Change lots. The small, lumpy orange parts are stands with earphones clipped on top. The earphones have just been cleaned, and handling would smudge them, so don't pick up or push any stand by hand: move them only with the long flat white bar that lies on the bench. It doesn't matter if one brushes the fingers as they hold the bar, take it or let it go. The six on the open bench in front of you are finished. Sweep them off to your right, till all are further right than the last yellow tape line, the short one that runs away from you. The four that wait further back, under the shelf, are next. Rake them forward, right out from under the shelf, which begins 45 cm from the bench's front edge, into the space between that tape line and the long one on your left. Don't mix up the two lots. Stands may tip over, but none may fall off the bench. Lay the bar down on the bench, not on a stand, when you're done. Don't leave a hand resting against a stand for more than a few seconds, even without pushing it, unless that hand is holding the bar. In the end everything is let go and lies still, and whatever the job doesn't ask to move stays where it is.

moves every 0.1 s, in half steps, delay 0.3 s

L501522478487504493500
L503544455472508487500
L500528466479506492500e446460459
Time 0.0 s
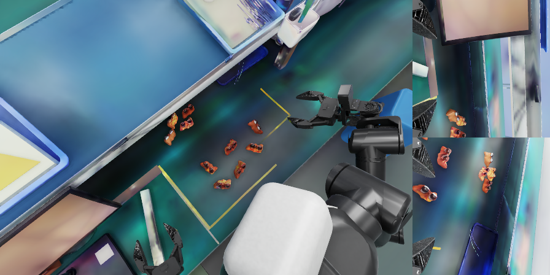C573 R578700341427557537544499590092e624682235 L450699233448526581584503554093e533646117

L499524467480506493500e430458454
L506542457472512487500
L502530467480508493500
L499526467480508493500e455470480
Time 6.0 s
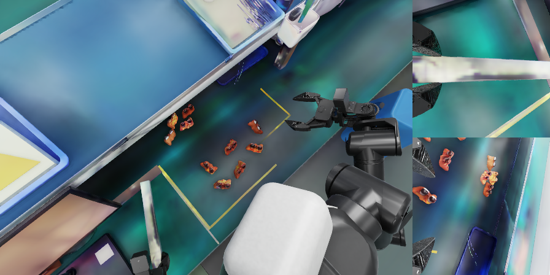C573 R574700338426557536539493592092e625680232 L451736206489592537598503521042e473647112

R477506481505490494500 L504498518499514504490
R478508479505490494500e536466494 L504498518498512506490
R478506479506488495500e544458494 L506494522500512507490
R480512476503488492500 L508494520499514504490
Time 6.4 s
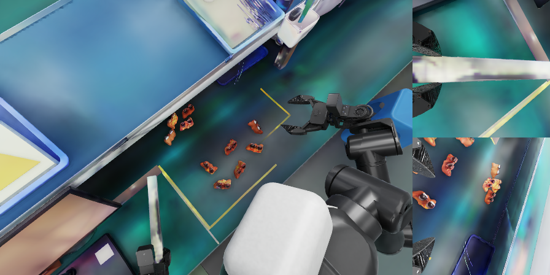C573 R570702334426560532532489594092e630675230 L452735210489592537599507513042e466646115

R479510478502490494500 L504496518499512504490e460488518
R477506481505490494500 L503498520499512504490e459486520
R477506481506490495500e530468502 L504498518499512504490
R475506480506488495500e535462506 L503496520501512506490
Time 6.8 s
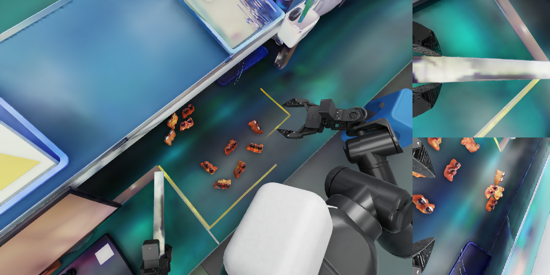C573 R565703330427562528524484596092e636670229 L453734214489592538599511504042e459646118

R479510475503488492500 L505496521501512506490
R478508476505488494500 L505496521500514507490
R478506479506488495500 L506496519501512506490
R480508480505490494500e522476511 L506496519501512506490
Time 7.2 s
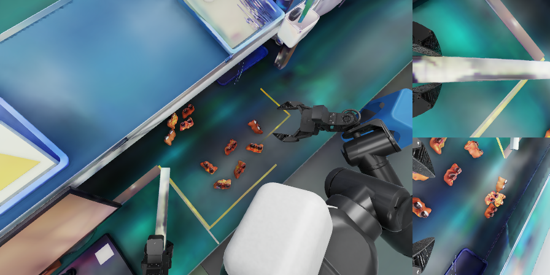C573 R561704327427563526517479596092e640666230 L454733218489592539599514496042e453644122

R477506481505490494500e524474515 L505498521501512506490e455474532
R478508476504488495500 L505496521501512506490e451468536
R478508479504488495500 L503498517498514506490
R478508479505490494500 L504498518498514506490
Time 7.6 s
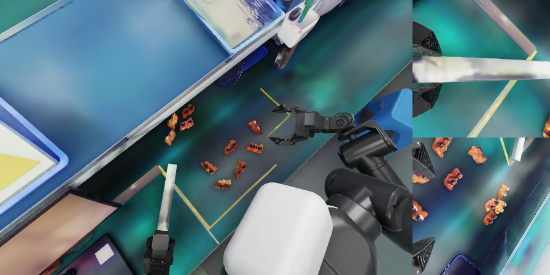C573 R556705323428565523508475596092e643663231 L456732223489591541598517488042e446642127

R477506481506490495500 L501498516500512507490e486506519
R478506479504490495500 L503498517501510506490
R478506479505488494500 L506498519502512504490
R477506481506488495500 L508496523502512504490
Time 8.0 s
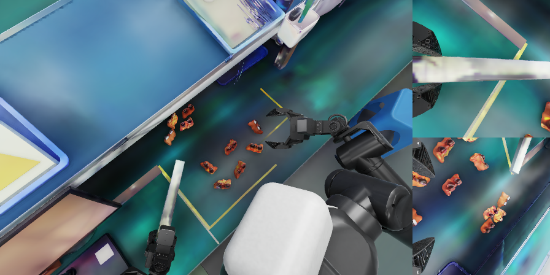C573 R552707320429567521501471596092e645661234 L457732226489591541595522479042e439639133

R476508478506490495500 L508496520502512504490
R476508478505490494500 L507496525502512504490
R478506479504490495500 L504496518501512506490
R478504482505488496500 L508496520502512504490e491508516
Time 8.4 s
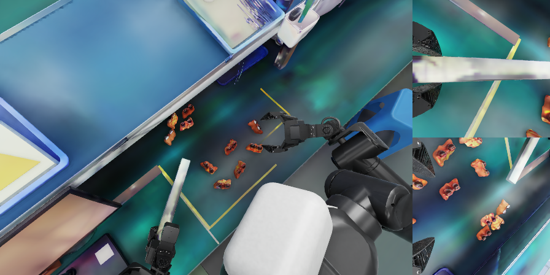C573 R547708316430569519492467594092e647659237 L458731230490590543593524471042e440644135

R477506481505488494500 L508498520502512504490
R476506478505488494500 L505498521504512505490
R474504478506488495500 L508498520502512504490
R477504481506490495500 L509498519502512504490
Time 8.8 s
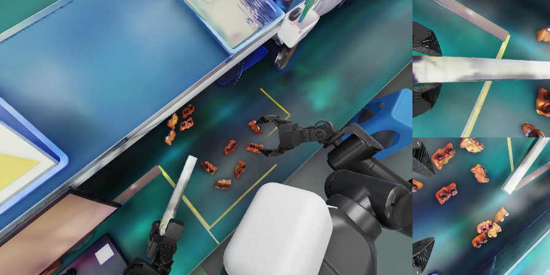C573 R543709312432572516484465592092e648658241 L459730234491589545589528463042e439648138

R477504481505490496500 L506496519502510504490
R477504481505490496500 L507498517502512504490
R476506482506490495500 L508498520502512504490e486496519
R474504481506488495500 L509500519502512504490e486496519
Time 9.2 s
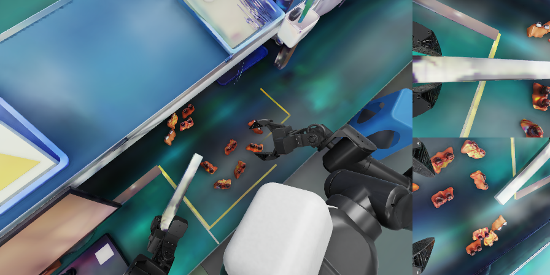C573 R539710308434574514476462589092e649658247 L460730238492588547585531457042e438650141

R474504478505488494500 L503498520503512507490
R475504480505490494500e492512531 L504500518502512504490
R475502480505490496500e491514526 L508500516502512504490
R475502480504490498500 L505500516502512504490
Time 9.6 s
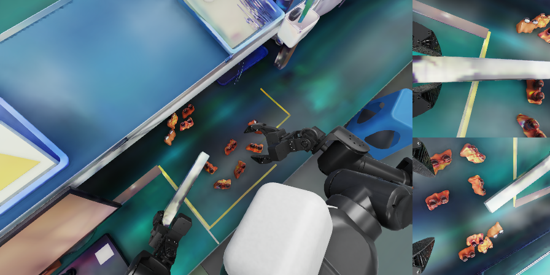C573 R535712305437576512468460586092e649658253 L461729242493587549579535450042e436650144

R476504482505488496500 L507500517502512504490
R476504482506488495500 L506500519504512505490
R476504482506490495500 L506500519503510502490
R477502481505490496500e483516530 L507502515502510501490
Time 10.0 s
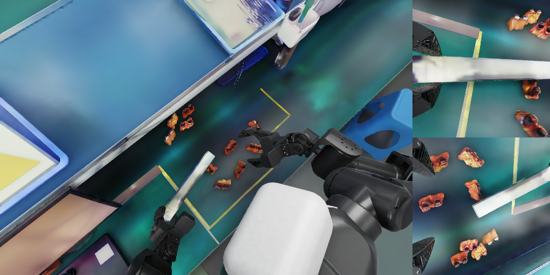C573 R530713301438578510460458581092e648660261 L463729246495586551574538444042e435650146

R480502483504490498500e483518520 L503500517502510504490
R482502487502492497500 L503500512502508504490
R485504489504494495500 L505500511503506502490
R485502489504494498500 L503502510502506501490
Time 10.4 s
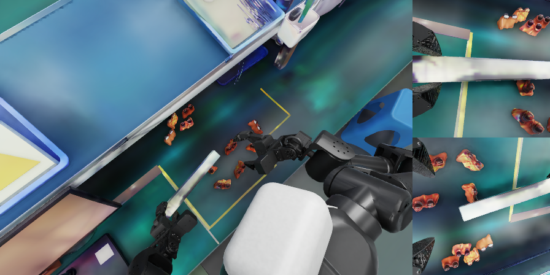C573 R526713298440579509454456577092e645662268 L464729250497585553568541439042e434650148

R487502488501494498500e486516505 L501502508500506503490
R489502492502494497500e486518502 L499500509500506503490
R487500493 L501500508
R490500493503496500500 L499500509502504501490
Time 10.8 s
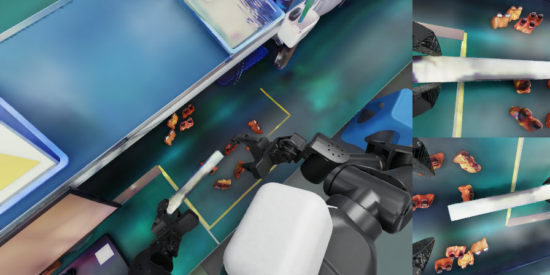C573 R524714296442581508449456574092e643664272 L465729252498584554565543437042e434650149

R492502494 L500500507e494492505
R494504495502496497500 L499502504502504501490
R494502495 L498500506
R494500495e490516490 L496502505500502503490
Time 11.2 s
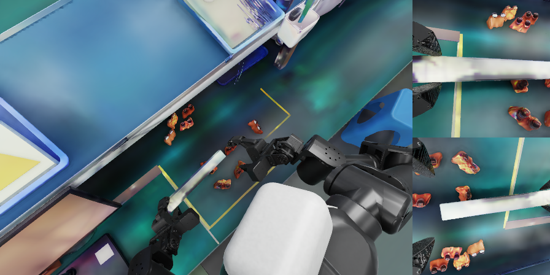C573 R521714295442581508447455572092e640666273 L466729253500584555563543435042e433650150

R494502495501496498500e491518486 L496502505500504503490
R492502494 L499502504
R492502497503498500500 L499500504502502501490
R494502495 L498500506502504501490
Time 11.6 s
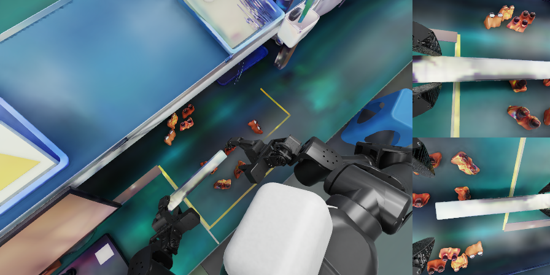C573 R521715293444582507444456570092e639668273 L466728255501583556561544434042e433649151

R494502495501498498500 L498500506
R494502495501496498500 L498502503500502503490
R491500496e488516489 L499502504
R495500496501498498500e489516485 L500502503500502503490
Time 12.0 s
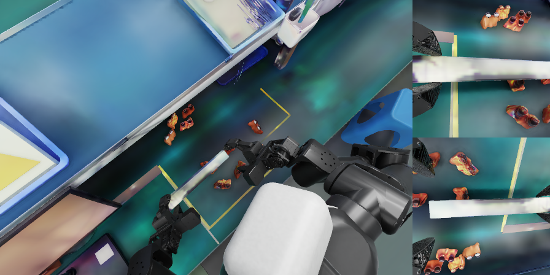C573 R519715293444583508443455569092e637670273 L466728256502583556559545433042e432649151

R497500498
hold
hold
hold
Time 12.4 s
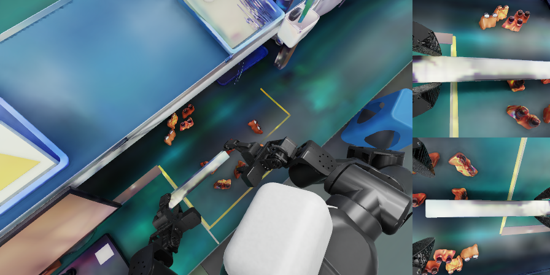C573 R518715292445583507441455567092e635672272 L466728256501582557557546432042e432650151

R492510501500500500473
R486520502500500500473
R485522504500500500478
R485518504500500500491
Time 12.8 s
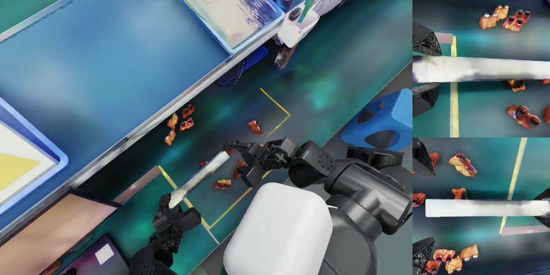C573 R518716292445583507441455567088e635673272 L466729256501582557557546432042e432650151

R486516502
R489516502e491514486
R490514503e492512484
R493514503
